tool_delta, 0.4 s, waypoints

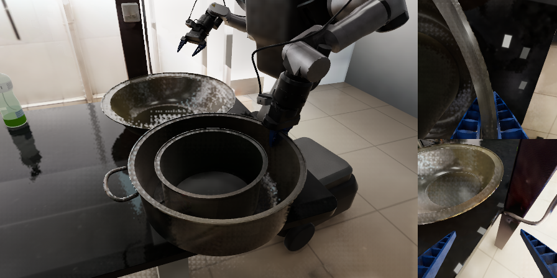R -118 417 1489, -51 59 -63, -79 -2 62, 101. L 210 482 724, -13 98 12, 86 5 51, 16. Camera 613, 0 54 84, 100 -1 0

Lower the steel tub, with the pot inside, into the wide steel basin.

L500566494500500500484
